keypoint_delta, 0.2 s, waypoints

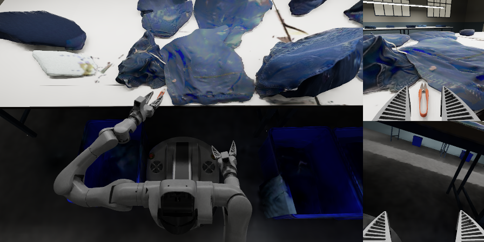R 226 1153 504, 1 41 91, 96 -27 12, 119. L -169 936 728, 40 28 87, 91 1 -42, 57. Camera 990, -2 86 51, 100 3 0

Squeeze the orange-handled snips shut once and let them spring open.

R500500500504499501496501499 L499499501504498498496498501
